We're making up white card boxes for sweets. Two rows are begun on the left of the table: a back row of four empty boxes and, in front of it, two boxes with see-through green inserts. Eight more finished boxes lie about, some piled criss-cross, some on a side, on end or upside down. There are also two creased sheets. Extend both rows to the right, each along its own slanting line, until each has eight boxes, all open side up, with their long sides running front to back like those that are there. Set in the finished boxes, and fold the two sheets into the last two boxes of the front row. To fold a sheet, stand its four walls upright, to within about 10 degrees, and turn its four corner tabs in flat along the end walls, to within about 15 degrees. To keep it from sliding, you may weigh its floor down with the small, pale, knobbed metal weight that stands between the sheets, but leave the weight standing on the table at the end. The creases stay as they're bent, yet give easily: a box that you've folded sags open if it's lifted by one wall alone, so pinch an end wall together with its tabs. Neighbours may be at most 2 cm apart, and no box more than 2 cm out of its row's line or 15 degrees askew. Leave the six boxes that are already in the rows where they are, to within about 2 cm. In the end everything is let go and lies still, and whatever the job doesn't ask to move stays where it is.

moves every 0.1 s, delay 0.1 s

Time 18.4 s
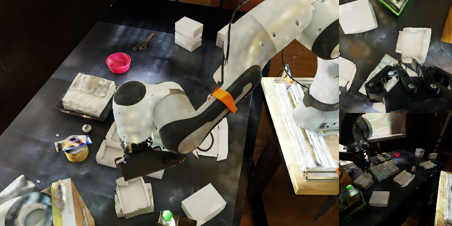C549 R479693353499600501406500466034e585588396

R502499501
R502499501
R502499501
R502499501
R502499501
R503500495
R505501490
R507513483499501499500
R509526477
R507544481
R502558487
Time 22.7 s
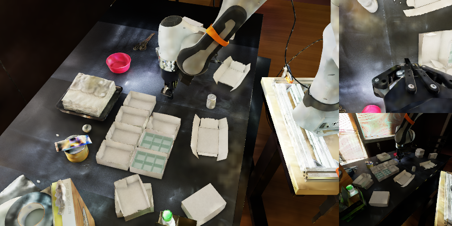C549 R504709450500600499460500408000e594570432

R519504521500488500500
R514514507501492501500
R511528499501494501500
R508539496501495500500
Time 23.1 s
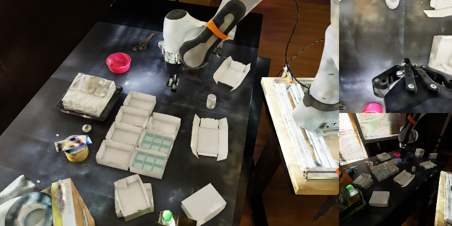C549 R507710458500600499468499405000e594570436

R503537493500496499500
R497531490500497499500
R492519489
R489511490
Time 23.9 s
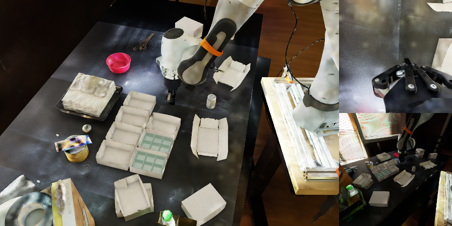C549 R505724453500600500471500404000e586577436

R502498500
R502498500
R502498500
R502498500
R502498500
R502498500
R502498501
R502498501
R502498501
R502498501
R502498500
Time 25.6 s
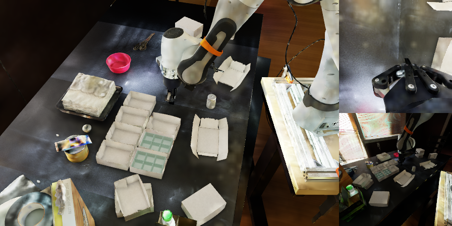C549 R505723453500600500471500404000e586577435

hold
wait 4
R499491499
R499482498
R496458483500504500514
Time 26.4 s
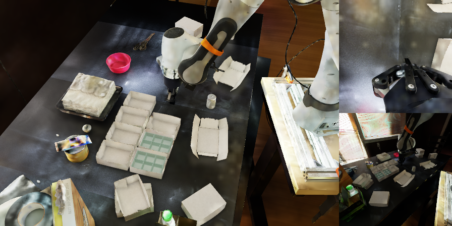C549 R505722453500600500471500404000e588575435

R492438468500508500507
R486426441500515500510
R482421421501520500500
R479440409501524500510
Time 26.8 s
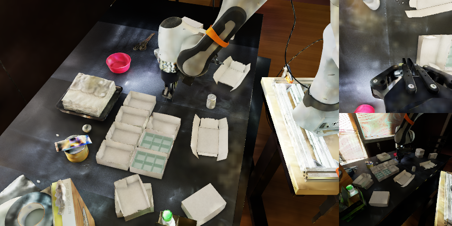C549 R502706442500600498463499407012e594569431

R476461407502525500505
R474484410503526499509
R471499414503527499506
R467506415503527499510
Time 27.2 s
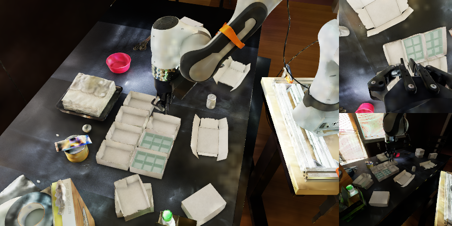C549 R497691411499600497442497419023e600566421

R463510414504527499506
R461511412503528499509
R460511409503528499506
R460511410503527499506
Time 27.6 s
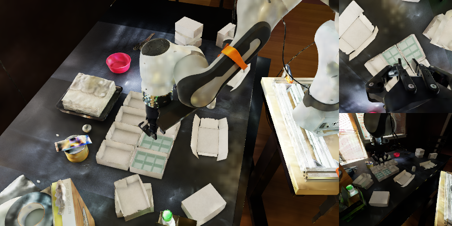C549 R491690383500600497422498437034e595571411

R460511411503526499500
R464512429502522500500
R467513447502517500500
R474513471502512500500
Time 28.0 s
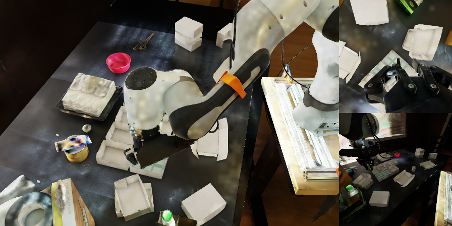C549 R485690357500600499410499456038e589580401

R479511488502508500500
R484510497501505500500
R488508500501504499500
R491508499501503499500
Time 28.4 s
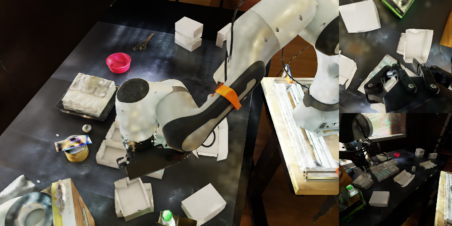C549 R481691353499600500408499461038e586586397

R492508499
R492508498
R494506499
R496503500
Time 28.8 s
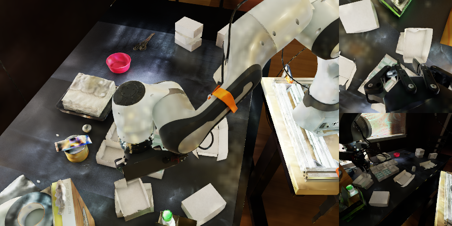C549 R480693352500600501407500463038e585588396

R498500500
R500498500
R501498500
R502498500
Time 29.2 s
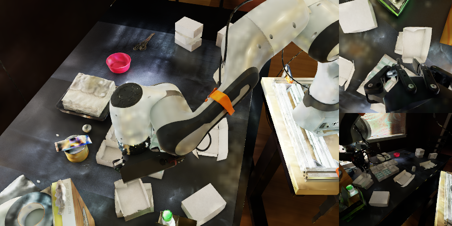C549 R478694352500600501407500464038e584590396

R502499500
R502499500
R502499500
R502499500
R502499500
R502499500
R504500495
R506501490
R508512484
R508523479500499500500
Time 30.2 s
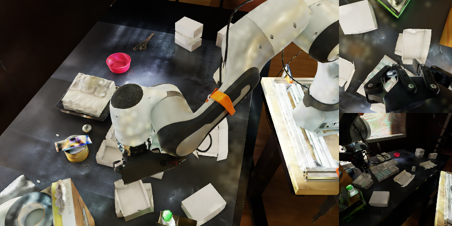C549 R479694351500600500407500463038e584590395

R506541484
R502556489
R496556494
R494551497500501503500
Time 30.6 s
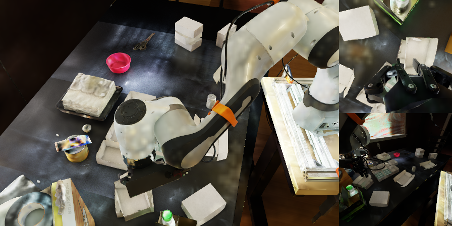C549 R483703346503600501407503462038e583593393

R493534497499501503500
R492518496499501504500
R492506496499500504462
R492501496499500503462
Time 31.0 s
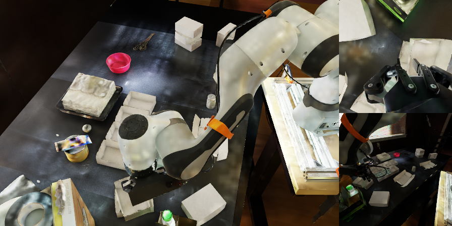C549 R483713347503600501407503463037e581598392

R493501496499500503465
R494502496499500503475
R495502497499500502485
R497503498500500502494
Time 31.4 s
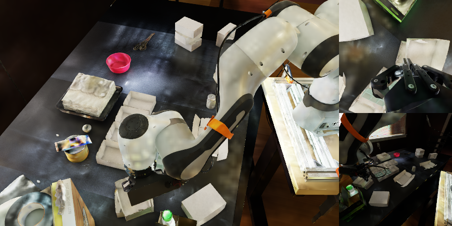C549 R482713346501600500407501463004e581598392

R498495500
R499487500
R500481501
R501476502
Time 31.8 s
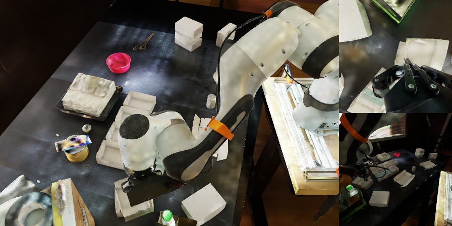C549 R481712345500600500407500463002e581598392

R502480503
R504485504
R506491505
R507494506501500497498
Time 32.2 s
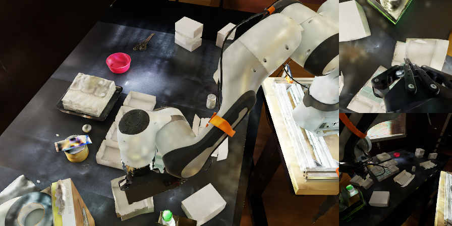C549 R479708344497600499407497463002e582596392

R508494506501500497498
R507494505
R505495503
R504497502
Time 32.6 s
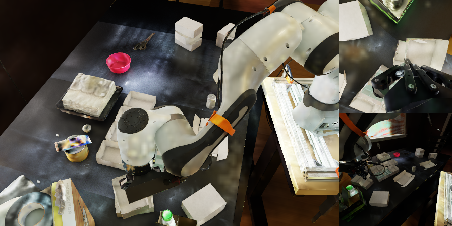C549 R480707345499600500407499463002e582596392

R503499501
R502501501
R502502501
hold
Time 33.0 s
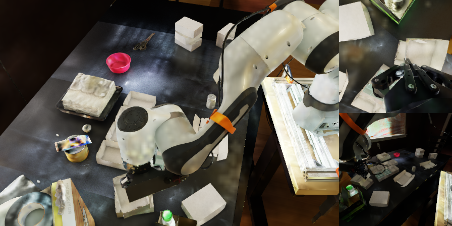C549 R481706346500600500407500463002e582595392

hold
hold
hold
hold
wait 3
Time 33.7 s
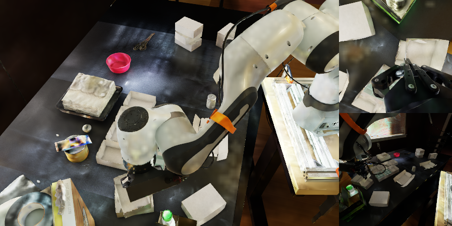C549 R481706346500600500407500463002e582595392

hold
R500500505500499501498
R501500511500498501498
R506500530500494501498
R509500546500490500498
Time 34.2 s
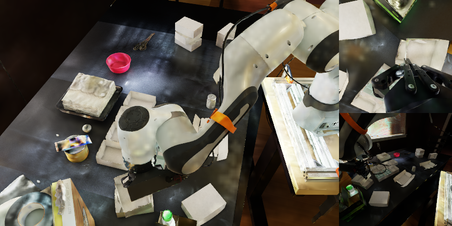C549 R482707347500600500408500461002e583594393

R515499568500485500498
R520497583500482500498
R525496592500480500498
R529495595500479501498
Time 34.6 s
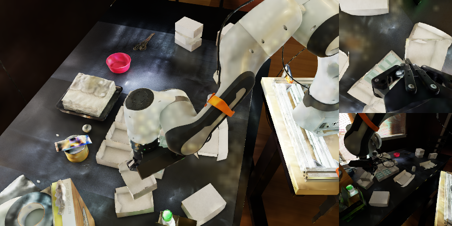C549 R484708366501600500414501448002e584586400

R530494594500478501498
R531494592500477501498
R530494591500477501498
R528494590500476502498
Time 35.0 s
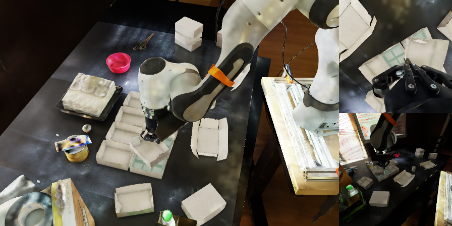C549 R492708396501600499427501431002e589576412

R526495589500476502498
R525495588501476502498
R523495588501476502498
R521495587501476502498
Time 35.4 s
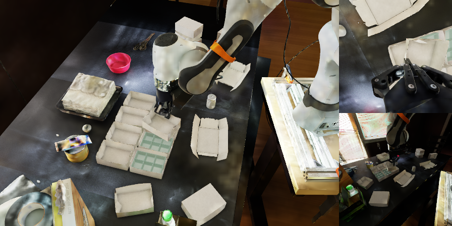C549 R501708424501600499445500417002e594570424

R517495580501478502498
R514495574501480502498
R509495556501484502498
R504496541501487502498
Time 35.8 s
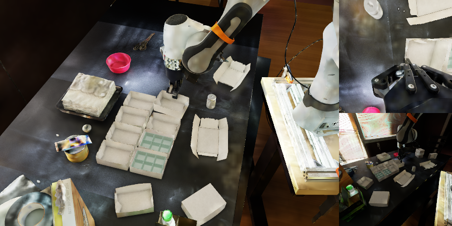C549 R509708450501600499463499407002e597567433

R499508522501492502498
R495519510501495502498
R491532501501497501498
R488542499
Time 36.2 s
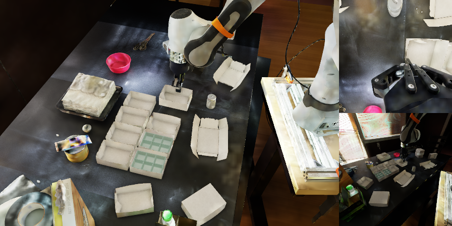C549 R512709457501600499470499405002e597568436

R482540494
R476535491
R472524490
R470516491
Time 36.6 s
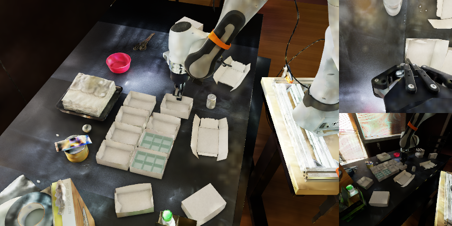C549 R512720455502600499472500404002e592572436

R473510494
R477507497
R480505499
R482504501
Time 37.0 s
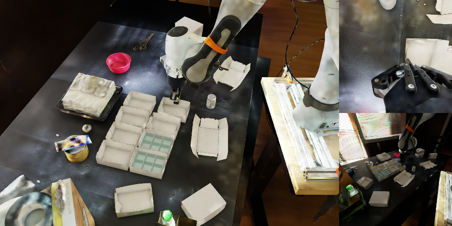C549 R509722453502600499473499404002e589574435

R483504501
R485504500
R490504500
R494503500
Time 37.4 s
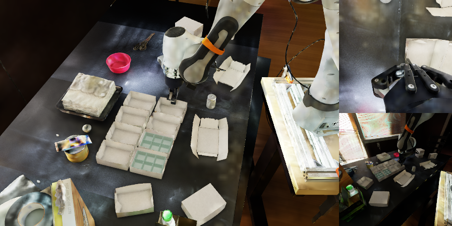C549 R506723453500600499472499404002e588576436

R498501501
hold
R502499501
R503499501
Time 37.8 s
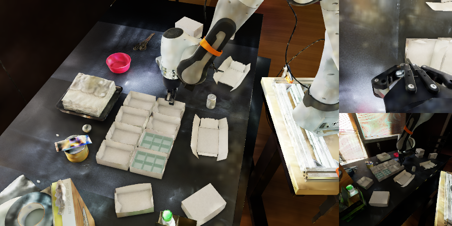C549 R504723453500600499471499404002e586577436

R503499501
R503499501
R503499501
R503499501
R503499501
R503499501
R503499500
R502499500
R502499499
R502499499
R502499499500500500532
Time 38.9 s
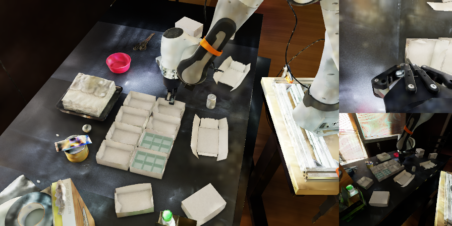C549 R504723453500600500471500404002e586577436

R502499499500500500532
R502497499500500500529
R500495499500500501520
R499478500500500501510
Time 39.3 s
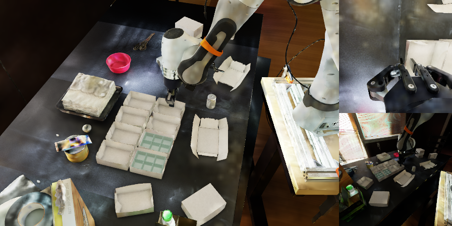C549 R505724453501600500472500404028e587576436

R499462500
R496446492500499500500
R496436483
R488448460500496499500
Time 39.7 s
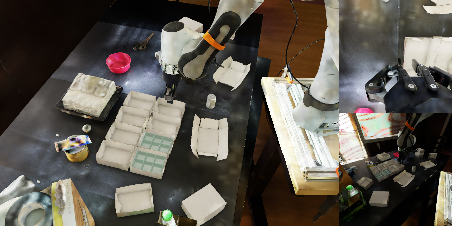C549 R504715453499600500472499404034e591573435

R481464439500493499500
R473483420500490499500
R467496412500490498500
R462502411501489498500
